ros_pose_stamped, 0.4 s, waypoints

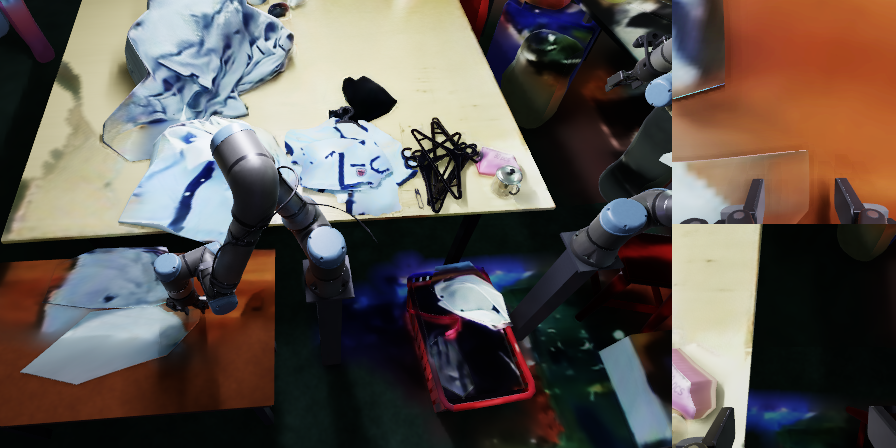R 371 -536 490, 46 -1 -89, 1 -100 2, 87. L -44 934 30, 0 0 -100, -3 -100 0, 50. Camera -671 527 1400, 56 -7 -83, -12 -99 0
right_pose: {position: {x: 0.3710, y: -0.5361, z: 0.4897}, orientation: {x: 0.972, y: 0.008, z: 0.236, w: 0.008}}
right_gripper: {position: 0.0869}
left_pose: {position: {x: -0.0443, y: 0.9338, z: 0.0301}, orientation: {x: 1.000, y: -0.016, z: 0.000, w: 0.000}}
left_gripper: {position: 0.0496}

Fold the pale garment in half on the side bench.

right_gripper: {position: 0.0876}
left_pose: {position: {x: -0.0434, y: 0.9316, z: 0.0191}, orientation: {x: 1.000, y: -0.016, z: 0.000, w: 0.001}}
